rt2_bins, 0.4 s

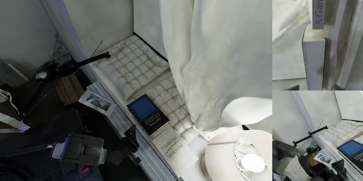R 388 -71 79, 95 31 -7, -8 -1 -100, 74. Camera 297 -271 891, 24 43 -87, 88 -48 0

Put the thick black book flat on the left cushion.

0 146 134 130 129 125 128 0
